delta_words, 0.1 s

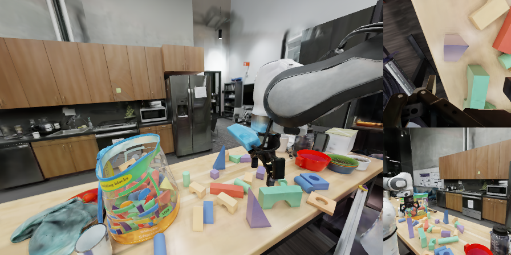R 213 285 364, -1 100 3, -4 -3 100, 88. Camera 475, -2 27 96, 100 7 0

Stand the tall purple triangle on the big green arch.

R left 15 up 3 near 10 tipnear 2 cw 1
